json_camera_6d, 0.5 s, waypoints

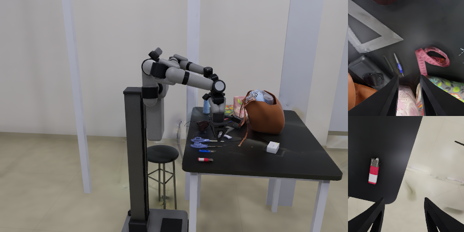R 215 106 1520, 1 93 36, 17 35 -92, 48. L 303 -74 2121, 15 90 42, -50 -30 82, 26. Base. Camera 796, 0 -94 -34
{"right": {"position": [0.215, 0.106, 1.520], "rotation": [0.985, -0.072, 0.155, 0.171, 0.349, -0.922], "gripper": 0.048}, "left": {"position": [0.303, -0.074, 2.121], "rotation": [-0.856, 0.326, -0.402, -0.497, -0.298, 0.815], "gripper": 0.026}, "base": [0.000, 0.000, 0.000]}

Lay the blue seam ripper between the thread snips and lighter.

{"right": {"position": [0.215, 0.104, 1.515], "rotation": [0.985, -0.069, 0.158, 0.172, 0.344, -0.923], "gripper": 0.050}, "left": {"position": [0.303, -0.074, 2.121], "rotation": [-0.856, 0.326, -0.402, -0.496, -0.299, 0.815], "gripper": 0.026}, "base": [0.000, 0.000, 0.000]}
